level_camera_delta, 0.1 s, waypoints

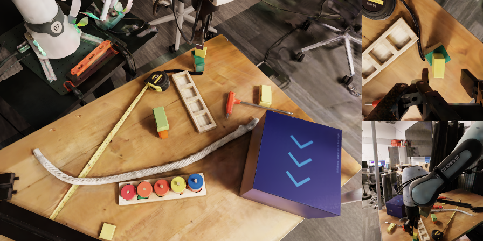R 58 484 501, 0 100 0, 31 0 95, 43. Camera 602, 0 89 45, 100 0 0

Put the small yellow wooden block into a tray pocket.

R500513497500500500501
